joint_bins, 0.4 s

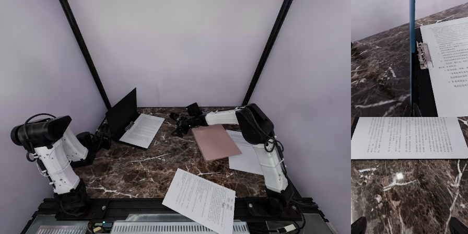R joints 40 129 92 -7 -26 -23, 418 7 73, 24 73 -63, 95 -32 -1, 92. L joints 13 108 18 71 26 21, 381 412 56, 92 -23 -32, -31 -93 -19, 1. Camera -165 3 675, 76 0 -65, 0 -100 -1

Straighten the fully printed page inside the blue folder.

128 128 128 128 128 128 245 145 133 136 126 137 147 0
